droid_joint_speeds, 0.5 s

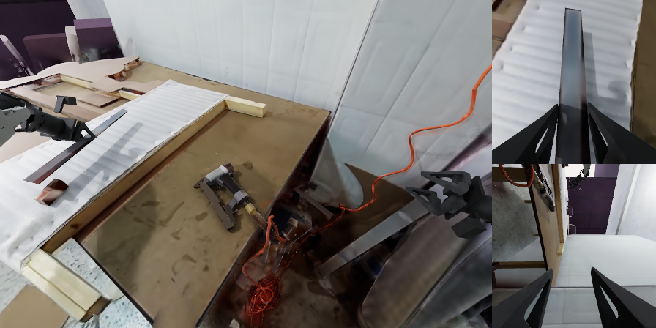R joints -56 -101 83 111 29 39 -37, 466 -387 178, 55 84 1, -1 0 100, 61. L joints 91 78 -94 -76 76 49 19, 687 614 159, 59 -11 -80, -18 -98 0, 46. Torso joints -270. Base. Camera 156 58 545, 72 0 -70, 0 -100 0

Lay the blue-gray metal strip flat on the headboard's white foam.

[0.00, 0.00, 0.00, 0.00, 0.00, 0.00, 0.00, 0.31, -0.01, 0.08, -0.07, 0.19, -0.20, -0.17, 0.29, 1.00, 0.000, 0.000, 0.000, 0.000]
